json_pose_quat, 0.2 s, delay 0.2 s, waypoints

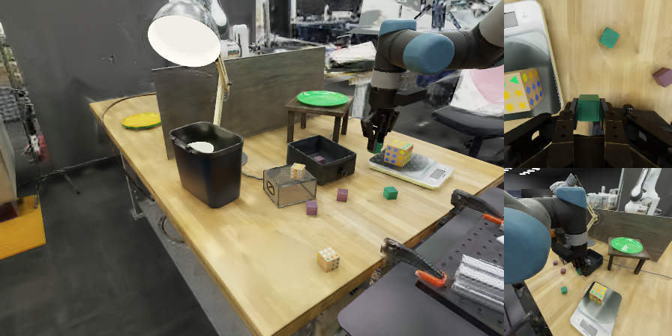R 534 -174 115, 0 0 -100, 6 100 0, 24. Camera 136 555 466, 69 -53 -48, -62 -79 -2
{"arm": {"position": [0.534, -0.174, 0.115], "rotation": [0.002, -0.029, -1.000, 0.000], "gripper": 0.024}}

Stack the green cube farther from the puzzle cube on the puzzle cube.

{"arm": {"position": [0.519, -0.289, 0.130], "rotation": [0.001, 0.056, -0.998, 0.000], "gripper": 0.000}}
